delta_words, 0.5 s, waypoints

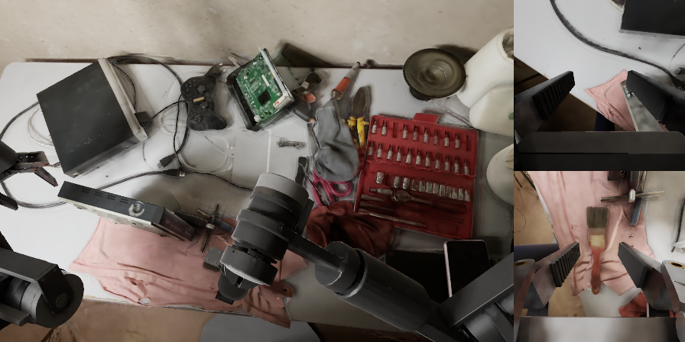R -100 664 49, -19 98 7, 36 0 93, 57. L -497 595 186, -1 99 -13, 81 8 59, 74. Camera 734, -8 93 35, 100 9 0

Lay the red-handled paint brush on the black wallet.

R left 8 down 51 away 1 cw 1 close 37 L right 0 tipaway 0
